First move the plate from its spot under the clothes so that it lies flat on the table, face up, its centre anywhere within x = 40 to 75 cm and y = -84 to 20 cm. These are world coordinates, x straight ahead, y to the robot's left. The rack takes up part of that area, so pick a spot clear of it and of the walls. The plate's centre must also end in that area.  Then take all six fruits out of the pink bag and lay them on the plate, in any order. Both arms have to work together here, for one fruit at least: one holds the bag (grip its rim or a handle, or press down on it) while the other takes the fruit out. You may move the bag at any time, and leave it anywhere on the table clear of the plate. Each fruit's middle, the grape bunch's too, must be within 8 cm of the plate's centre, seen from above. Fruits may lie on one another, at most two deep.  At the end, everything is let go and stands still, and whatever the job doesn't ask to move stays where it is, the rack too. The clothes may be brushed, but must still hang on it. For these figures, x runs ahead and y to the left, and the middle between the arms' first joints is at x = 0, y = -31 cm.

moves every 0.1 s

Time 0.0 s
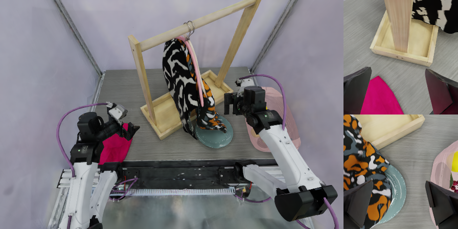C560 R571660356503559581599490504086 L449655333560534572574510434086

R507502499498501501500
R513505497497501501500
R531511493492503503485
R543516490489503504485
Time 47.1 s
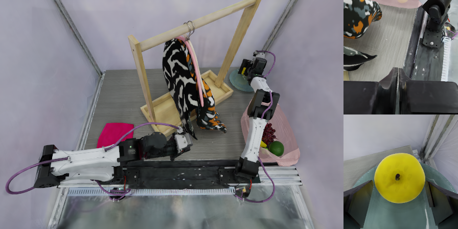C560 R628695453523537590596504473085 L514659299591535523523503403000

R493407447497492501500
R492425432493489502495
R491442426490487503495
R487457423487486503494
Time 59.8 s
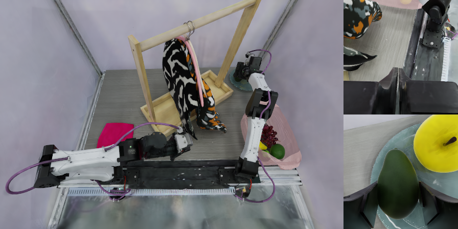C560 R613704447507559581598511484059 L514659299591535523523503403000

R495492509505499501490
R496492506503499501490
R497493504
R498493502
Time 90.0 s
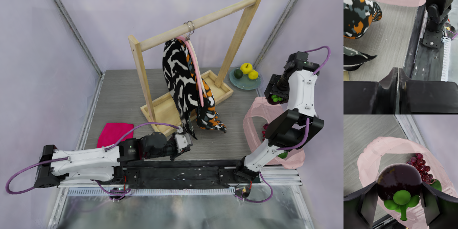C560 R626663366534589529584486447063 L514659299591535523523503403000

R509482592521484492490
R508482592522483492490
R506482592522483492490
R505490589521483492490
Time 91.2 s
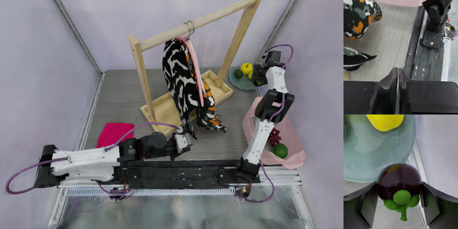C560 R635693419531578554593486466063 L514659299591535523523503403000

R500511544515497496490
R498507538514497497490
R495507530510497498490
R493507522507497499490
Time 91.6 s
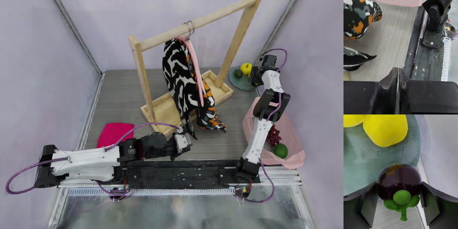C560 R637701426532575558593486466063 L514659299591535523523503403000

R492505518505497500490
R491498517506497500490
R491496516505497500490
R490496514505497500490
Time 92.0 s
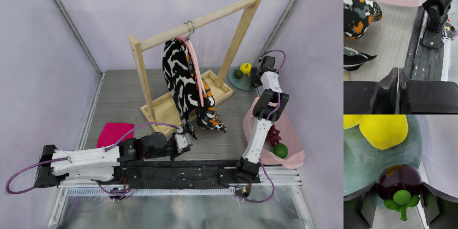C560 R638703427533574559593486466063 L514659299591535523523503403000

R490496513504497500490
R490496513504497500490
R490496513504497501490
R490496513504497501490
R489496513504497501490
R490496512504497500490
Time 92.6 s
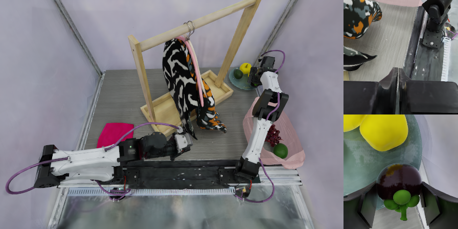C560 R637703428533573560593486467063 L514659299591535523523503403000

R491496509503498501490
R494495506503498501490
R498494503
R502493501
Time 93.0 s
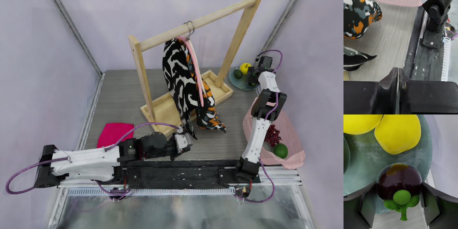C560 R634704430530573562594487470063 L514659299591535523523503403000

R504494500
R505494500
R505494499
R504495499
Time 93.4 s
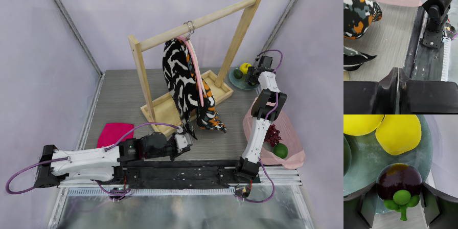C560 R634704430529572562595488470063 L514659299591535523523503403000

R504495499
R503495499
R503496499
R501496499
R501496499
R500496499
R501496499
R500496499
R500496499
R500496499
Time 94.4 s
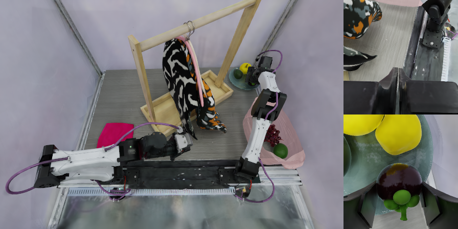C560 R634704430529572562594488469063 L514659299591535523523503403000

R501495500
R501495500
R501495500500501499514
R501495500500501499510
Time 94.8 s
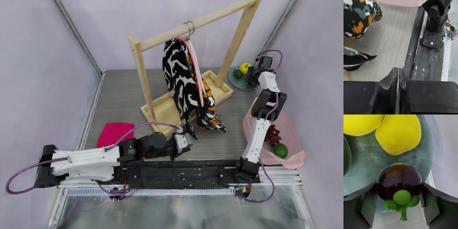C560 R634704430530572562594488469068 L514659299591535523523503403000

R501496500500501500509
R501497500
R500498500
R499497501
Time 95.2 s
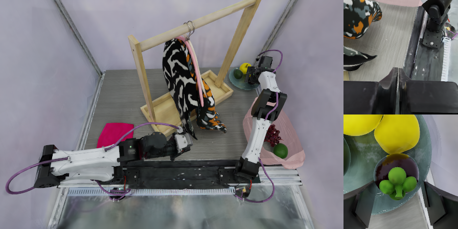C560 R634703430530572562594488469073 L514659299591535523523503403000

R500492500501500500500
R500486500
R499472497503500499500
R498458496504499498500
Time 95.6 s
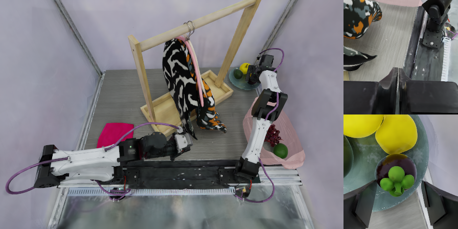C560 R634699430530571563594488468073 L514659299591535523523503403000

R498444490505499498500
R498439483504500498500
R496445467497500498504
R496455452490500499500
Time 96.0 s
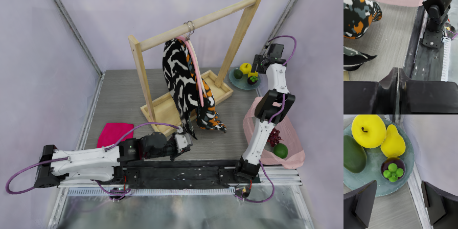C560 R634677428533564569594488467073 L514659299591535523523503403000

R495469438484500500508
R495477430480499501505
R495488422478499501506
R494495417476498501500
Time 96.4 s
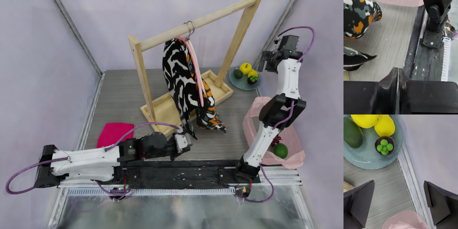C560 R632658408534570562593484467082 L514659299591535523523503403000

R493510413474498501500
R493518413474497501500
R493527413473497502500
R494531414474497502500
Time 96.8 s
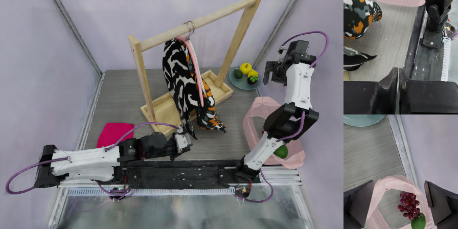C560 R630657382534581548593479470083 L514659299591535523523503403000

R494530416475497502500
R494530416475497501500
R494527416475496501500
R494527416475496502500
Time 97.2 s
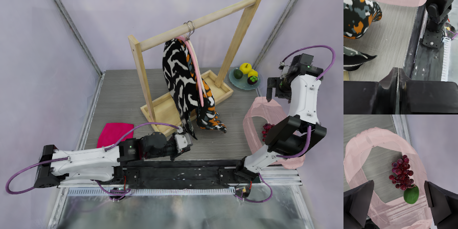C560 R628660357534588533593475473083 L514659299591535523523503403000

R494527415475496502500
R493527414474496503500
R492527415475496503500
R492526417475496503500
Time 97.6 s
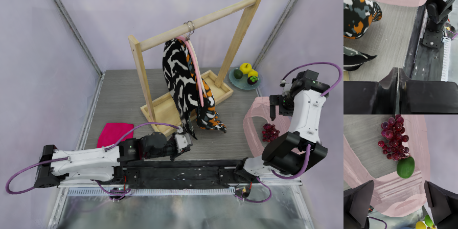C560 R626663332534592518593470477083 L514659299591535523523503403000

R493524427477496503500
R494522436479495504500
R495520454482495504500
R496519466485495505500
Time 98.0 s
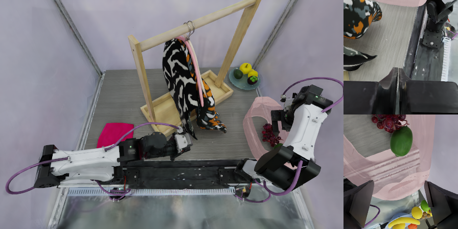C560 R625665314536593507592466480083 L514659299591535523523503403000

R496517480487495505500
R497516487489496506500
R497516491490497506500
R497516492490497506500
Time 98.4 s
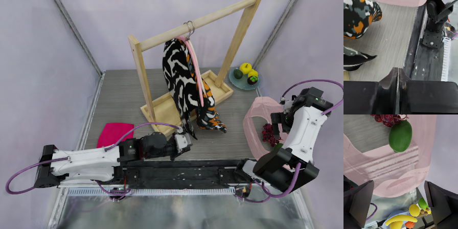C560 R624666312536593506592466482083 L514659299591535523523503403000

R497516492491497506500
R497516492491497506500
R497515493491498505500
R498511496494499504500
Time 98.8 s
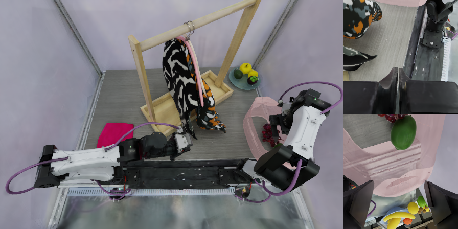C560 R624669310532595501594468486083 L514659299591535523523503403000

R499505498497499502500
hold
hold
hold
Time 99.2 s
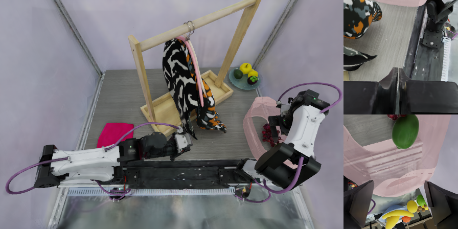C560 R624670310531595499594469488083 L514659299591535523523503403000

hold
R502505501
R505511501502499499500
R512527502503497498500
R521538505506496496500
R527548508508496495500
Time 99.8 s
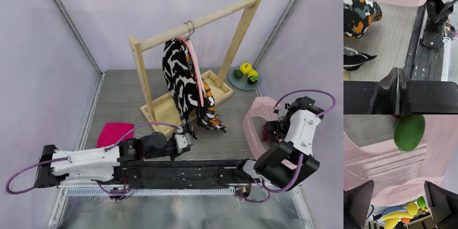C560 R625677307529596496595471489083 L514659299591535523523503403000

R532552513509496495500
R533552517509496494500
R534553518508497495500
R531545517508497495500
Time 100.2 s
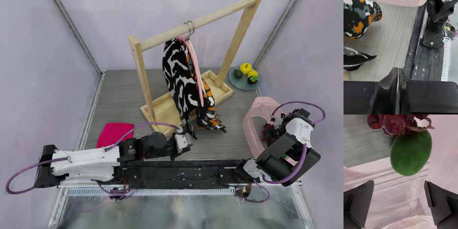C560 R631697306529596497595471490083 L514659299591535523523503403000

R528536515508498495500
R524524514508498494500
R519520513508498496500
R512517510506498498500
